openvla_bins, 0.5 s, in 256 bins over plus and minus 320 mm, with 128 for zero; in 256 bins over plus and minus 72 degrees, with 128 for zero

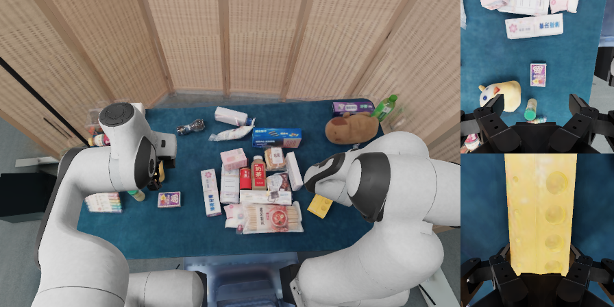R 411 161 1088, 3 46 89, 82 50 -28, 66. L -223 58 809, 1 42 91, 8 90 -42, 85. Camera 1064, -2 -46 -89

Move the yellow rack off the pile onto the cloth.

128 128 128 128 128 128 255 128 128 128 128 128 128 255
